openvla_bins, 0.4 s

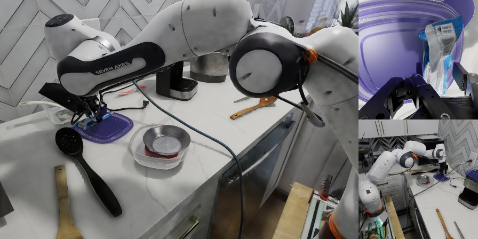R -292 -10 812, -4 65 76, -86 -41 30, 45. Camera 468, 6 -85 -53

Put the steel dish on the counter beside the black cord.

129 116 115 127 126 128 137
